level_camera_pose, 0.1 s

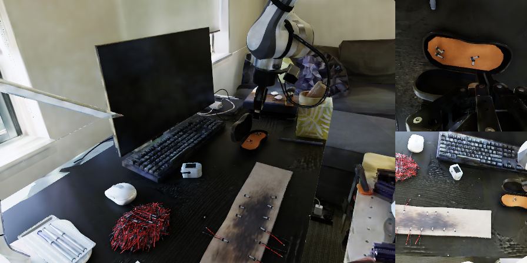R 188 373 878, -12 99 4, -35 -1 -94, 4. Camera 497, -2 44 90, 100 5 0
R547593469488599504465499406004

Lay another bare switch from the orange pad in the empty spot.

R547592469488599504465499406000
